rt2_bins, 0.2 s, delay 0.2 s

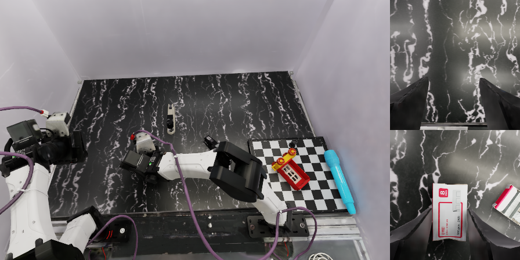R 229 138 45, 65 23 -73, 35 -94 2, 40. L 224 373 177, 66 1 -75, 3 -100 1, 62. Camera -129 -37 835, 55 0 -84, -3 -100 -2

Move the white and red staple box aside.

0 119 131 126 128 128 128 159 128 128 128 128 128 128 84
